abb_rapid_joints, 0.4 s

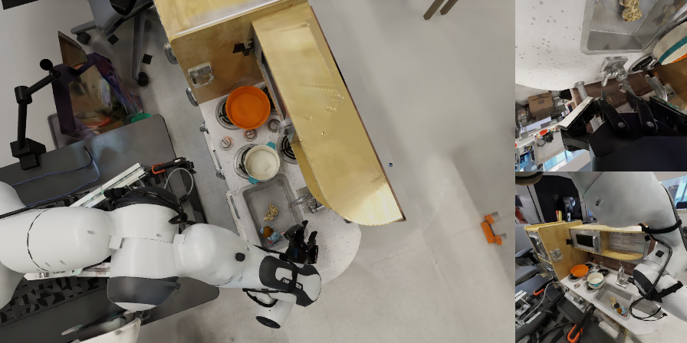R joints -13 68 -16 -87 102 120 -117, 671 -167 191, 59 56 -58, -40 83 39, 47. Camera 511 -135 1370, 5 16 -99, 96 -30 0
MoveAbsJ [-13.0,68.1,-16.3,-87.1,102.3,120.2,-117.0], vmax, fine, tool0;
g_MoveTo 46.5;

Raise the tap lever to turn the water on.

MoveAbsJ [-14.5,79.9,-13.3,-70.8,104.2,120.9,-96.5], vmax, fine, tool0;
g_MoveTo 46.3;
